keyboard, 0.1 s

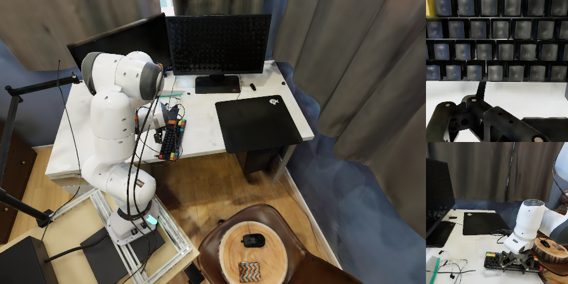R -287 1023 763, 0 100 3, -10 3 -99, 88. Camera 1039, 0 81 58, 100 0 0

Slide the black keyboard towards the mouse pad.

> d6 e1 x1
